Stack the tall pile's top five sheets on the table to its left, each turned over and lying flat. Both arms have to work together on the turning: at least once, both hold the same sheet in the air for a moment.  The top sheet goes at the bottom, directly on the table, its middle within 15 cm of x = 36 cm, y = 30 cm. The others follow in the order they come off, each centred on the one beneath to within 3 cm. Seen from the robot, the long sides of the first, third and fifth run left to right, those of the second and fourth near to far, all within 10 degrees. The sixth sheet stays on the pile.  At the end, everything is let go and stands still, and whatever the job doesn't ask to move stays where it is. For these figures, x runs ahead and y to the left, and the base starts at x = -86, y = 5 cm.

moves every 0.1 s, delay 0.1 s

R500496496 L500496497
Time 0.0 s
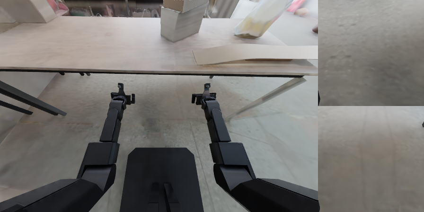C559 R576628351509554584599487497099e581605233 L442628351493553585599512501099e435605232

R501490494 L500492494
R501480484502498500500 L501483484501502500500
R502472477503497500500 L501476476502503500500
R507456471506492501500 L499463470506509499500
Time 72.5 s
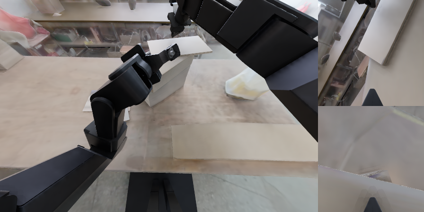C560 R516559396478587545590501544000e574523312 L488548324516527595556577469000e440600262

L446529482485482473500
L454539482485483474500
L456544484486482476500
L466552484487483477500
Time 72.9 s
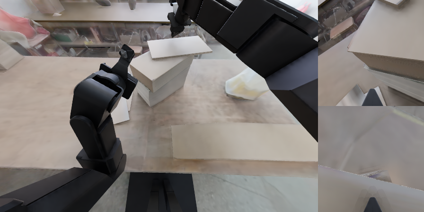C560 R516559396478587545590501544000e574523312 L465563317507544589589538475000e442608237

L470556487488483480500
L479566488487485483500e512500437
L483569490488486485500e507496444
L492572489489491490500
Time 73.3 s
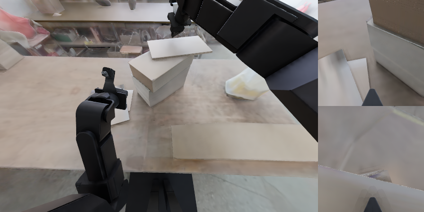C560 R516559396478587545590501544000e574523312 L457581314502551586599512490000e447610216

L498572490491493492500
L502573490492494494500
L505574490493495496500e500492470
L505568491493496498500e491493479
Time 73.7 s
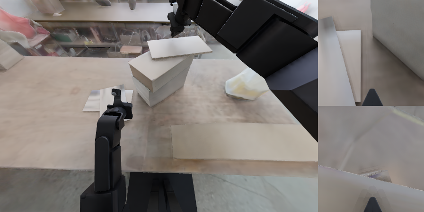C560 R516559396478587545590501544000e574523312 L456605313500555583600501499000e451608201

L508561491493501500500
L502546493496500500500
L500539492496500501500
L499531492496500501500e488497495
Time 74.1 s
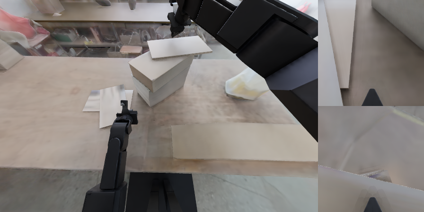C560 R516559396478587545590501544000e574523312 L458624313500557582600499501000e448606197

L499526492497500500500e486497497
L500519493
L501516492497500500500
L499510492
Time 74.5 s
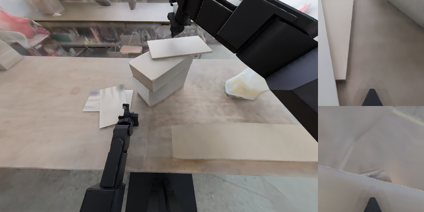C560 R516559396478587545590501544000e574523312 L457631312500558581600500501000e445606196

L497507492
L491507489e486495493
L486507487e482494490
L481507485497500502500
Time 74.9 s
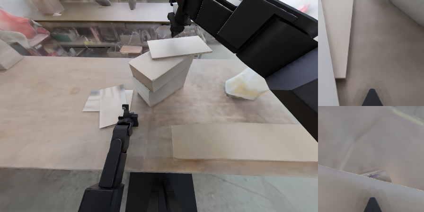C560 R516559396478587545590501544000e574523312 L456631312501558582600498500000e443606196

L480507484497498501500
L478507484497498502500
L477507484498499502500
L476507485498499502500
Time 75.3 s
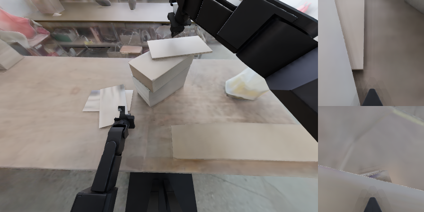C560 R516559396478587545590501544000e574523312 L452631309501558582600498499000e438604193

L476507484497498502500
L477507484497498501500
L477507484497498501500
L477507484497498502500
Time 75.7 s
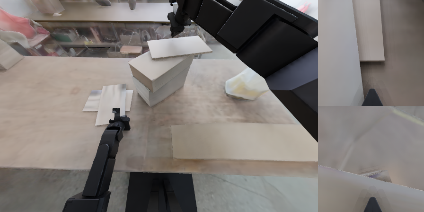C560 R516559396478587545590501544000e574523312 L446631307502558582600498499000e433602190

L477507484497498502500
L477507484497499501500
L477507484497499501500
L481507486497498502500
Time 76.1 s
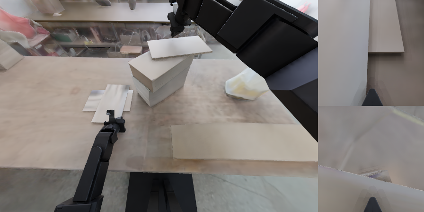C560 R516559396478587545590501544000e574523312 L439631304501558582600498499000e429599188

L487507488497498501500
L493501491497499501500
L496494492497499502500
L501480496
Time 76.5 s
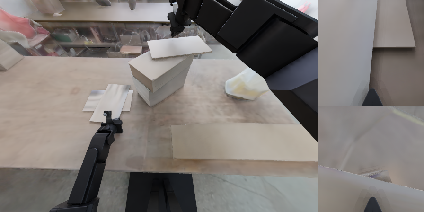C560 R516559396478587545590501544000e574523312 L437631302501560580600499500000e427599187

L506467499
L508464502503500500500
L507470503504500500500
L504483502
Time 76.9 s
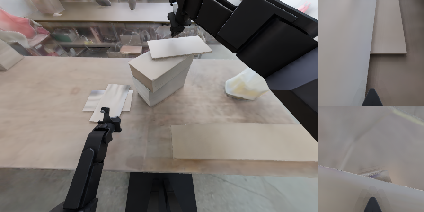C560 R516559396478587545590501544000e574523312 L438622301500562579600500501000e427599187

L503490502
L502495500
L502496500
L502497500
